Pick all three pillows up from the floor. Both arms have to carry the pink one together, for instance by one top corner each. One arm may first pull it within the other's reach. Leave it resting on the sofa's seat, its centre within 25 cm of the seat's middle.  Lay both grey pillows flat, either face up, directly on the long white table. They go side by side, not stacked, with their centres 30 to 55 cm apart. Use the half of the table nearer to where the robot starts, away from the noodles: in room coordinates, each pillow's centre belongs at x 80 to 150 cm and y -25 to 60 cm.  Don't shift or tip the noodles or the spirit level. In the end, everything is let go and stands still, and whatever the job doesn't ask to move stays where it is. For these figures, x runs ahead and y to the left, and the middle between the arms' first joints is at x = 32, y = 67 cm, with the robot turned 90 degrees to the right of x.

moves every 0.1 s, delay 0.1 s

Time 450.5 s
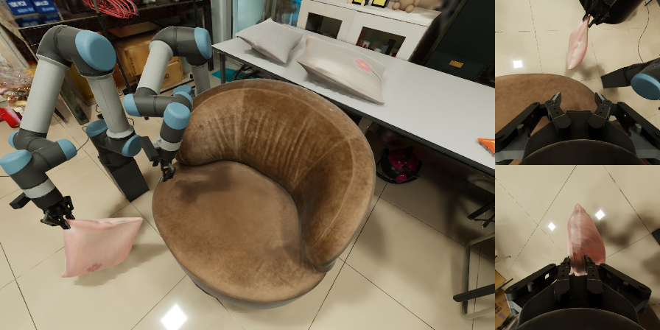C548 R340704345518595474491528596026 L418674377456589489452487586072

L454554465482520507500
L459551475487514505500
L463547482490510504500
L474536490496505502500
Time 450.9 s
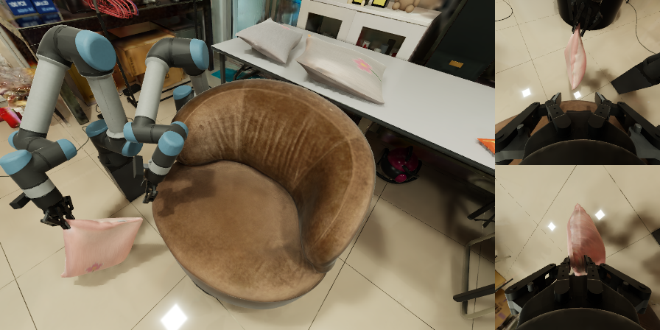C548 R340704345518595474491528596026 L404691368448584483467499595072

L480528494498503501500
L490515498
L494508500
L498503501
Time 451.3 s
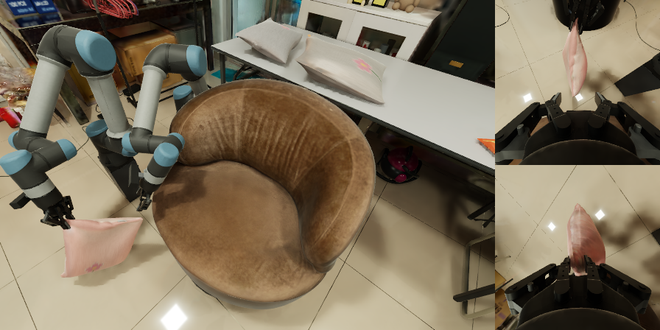C548 R340704345518595474491528596026 L401696367447583483469500595072

L499502500
L499501500
L499501500
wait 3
L498511496500501498500
L496522492499501496500
L495533488499502494500
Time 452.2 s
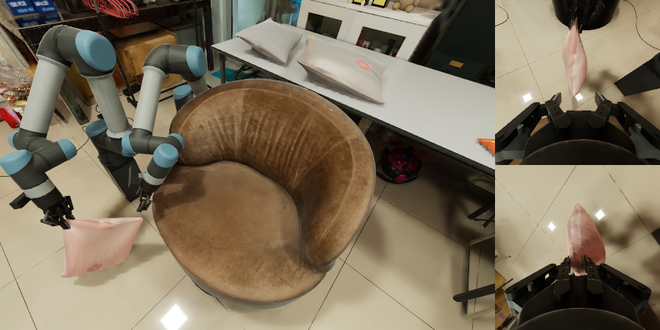C548 R340704345518595474491528596026 L400700366449584484470500595072

L495536487499502493500
L495537486500502493500
L494537486500501493500
L494534487500501494500
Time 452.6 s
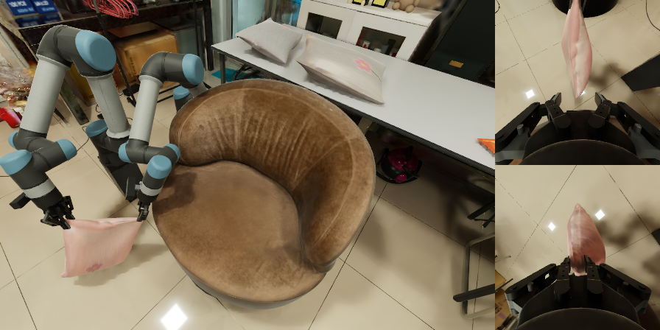C548 R340704345518595474491528596026 L398715361457589485472503596072

L493531489499501495500
L493526492499501497500
L492523493
L492521494
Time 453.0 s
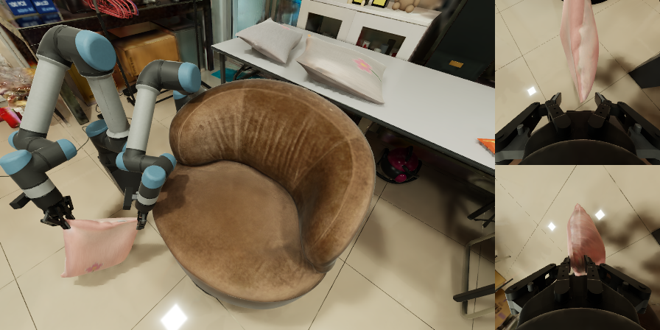C548 R340704345518595474491528596026 L395724358460590484473505596072

L491521495
L491519496
L491518496
L495511496
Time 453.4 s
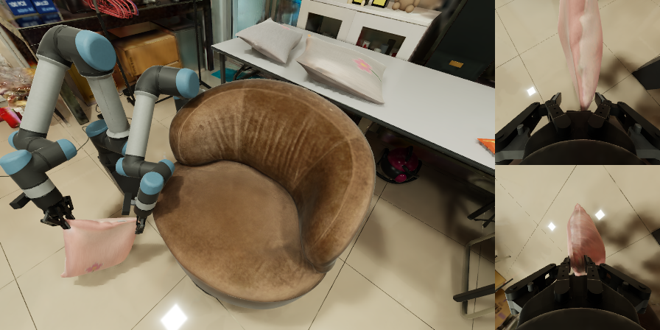C548 R340704345518595474491528596026 L392731357460590484473505596072

L498505498
L500499499500500500460
L501499499500500500460
L501499499500500500460
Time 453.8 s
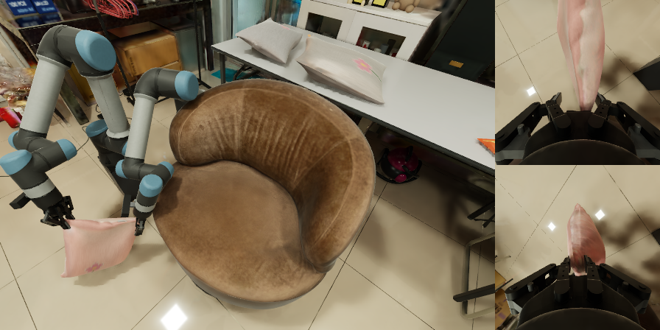C548 R340704345518595474491528596026 L392732357460590485473505596056

L501499499500500500460
L500500500500500500460
L500500500500500500460
L500500500500500500460
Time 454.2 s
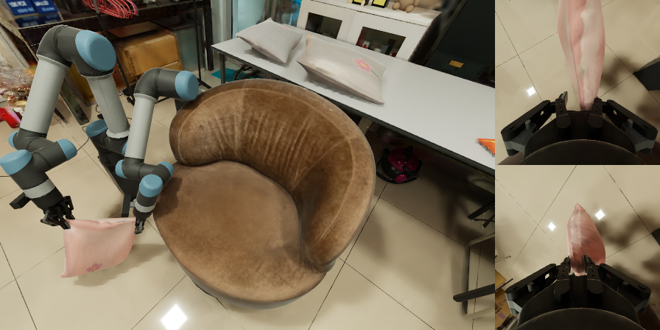C548 R340704345518595474491528596026 L392732356460590484473505596045

hold
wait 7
R500500500501500500531
R500500500501500500531
R500501500500500500531
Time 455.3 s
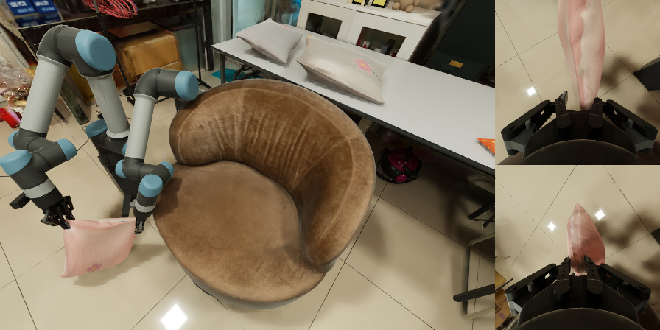C548 R340704345518595475491527596034 L392732356460590484473505596044

R501501500500500500522
R501500500500500500511
hold
hold
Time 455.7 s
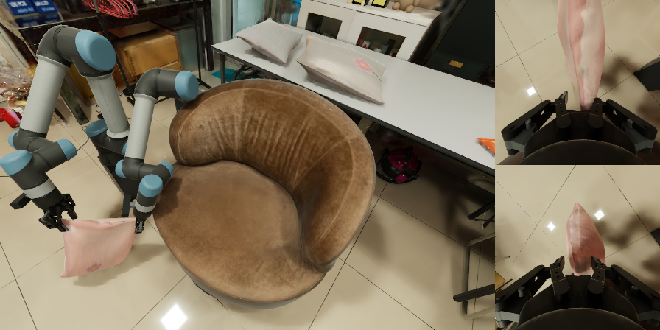C548 R340704345518595475491527596056 L392732357460590484473505596044

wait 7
R502505499
R504510497
R506514497
R506515497
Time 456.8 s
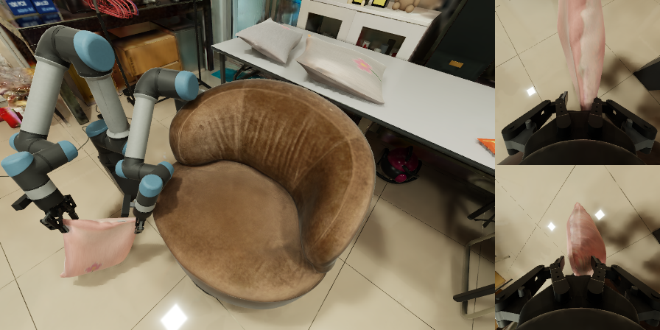C548 R341707344518595474491528596056 L392732357460590485473505596044

R504510499
R502506500
R501502501500500500460
R501501501500500500460
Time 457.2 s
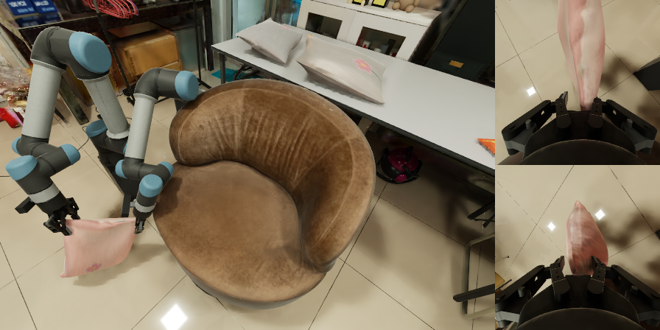C548 R342709343518595474491528596054 L392732357460590484473505596043

R501501501501500500460
R501502502501500500460
R501502502501500500460
R501502502500500500460
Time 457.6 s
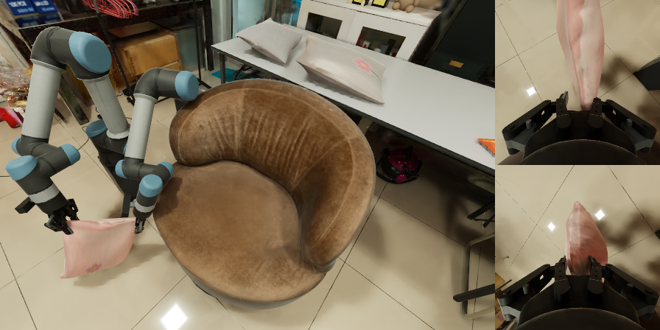C548 R342709343518595474491528596041 L392732357460590485473505596042

R501502502
R501501502
R501501502
R501501502
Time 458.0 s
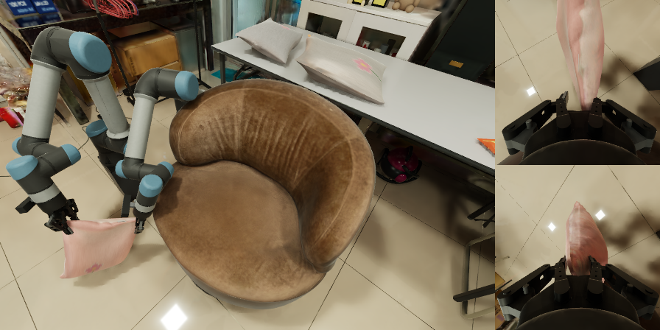C548 R342708343518595474491528595041 L392732357460590485473505596042

R501502501
R501502501
R501502501
R501501502
R501501502
R501501502
R501502502
R501502502
R504494502501499499490 L503492502500499500490
R507486502501498500490 L505485504500498500490
R513474503501496500490 L509473508500496501490
R516467503500495501490 L512466510500495501490
R520457503500494501490 L515456512500494501490
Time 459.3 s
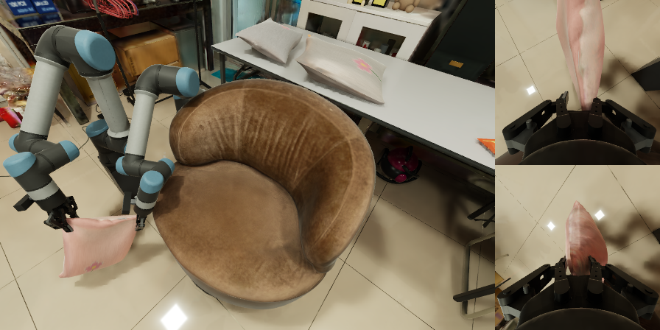C548 R345701344518595475487527595041 L394725359460590484470504595042

R521452503500494501490 L516451513500494501490
R524444503500492501490 L518444515500493502490
R526440503500492501490 L519440516499492502490
R529436503500491502490 L521437517499492502490
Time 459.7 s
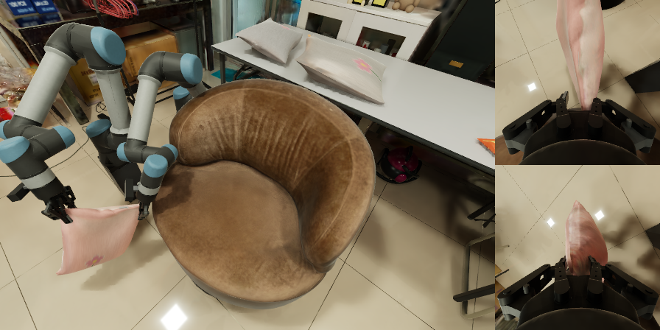C548 R353682345519595477479527594041 L400707364460589481462503592042

R530436504500492502490 L522436517499492502490
R531435504499491502490 L523436517499492502490
R531436504499491501490 L522437517499491502490
R532437505499491501490 L523438517499491501490
